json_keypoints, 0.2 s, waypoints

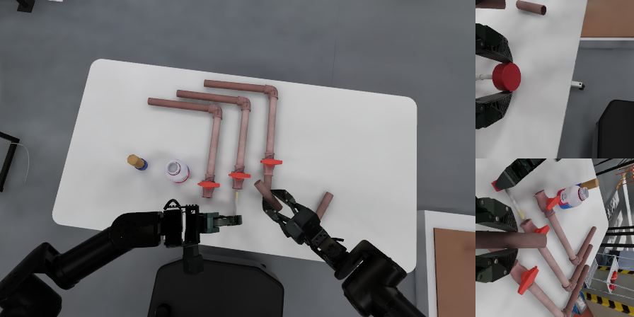R 437 -126 112, 53 63 -57, 76 -64 0, 25. L 358 -33 33, 15 -57 -80, -11 80 -59, 42. Camera 358 -42 964, 20 3 -98, 14 -99 0
{"right": {"points": [373.6, -200.9, 180.3, 419.6, -110.9, 111.7, 454.3, -140.2, 111.7]}, "left": {"points": [339.6, 35.7, 129.9, 354.5, -8.3, 14.9, 361.4, -58.1, 51.8]}}

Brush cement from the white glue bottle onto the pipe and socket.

{"right": {"points": [373.7, -201.1, 180.2, 429.5, -119.2, 111.7, 444.8, -132.1, 111.7]}, "left": {"points": [335.5, 41.4, 146.0, 354.0, -24.1, 46.6, 357.2, -39.3, 59.2]}}
